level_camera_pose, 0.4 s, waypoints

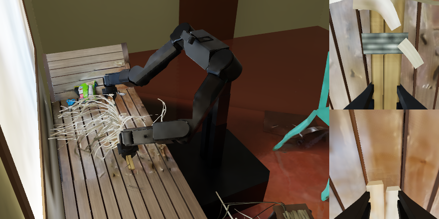R -376 1191 1844, -1 100 1, 96 1 28, 36. L -192 1138 1214, -6 99 15, 96 2 28, 26. Base. Camera 1216, 0 56 83, 100 0 0
R406798711499600501596501528036 L452784553494599515596502528026 B500500500

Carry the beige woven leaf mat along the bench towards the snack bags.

R406799712499600500596501527010 L453787555496599514596500528010
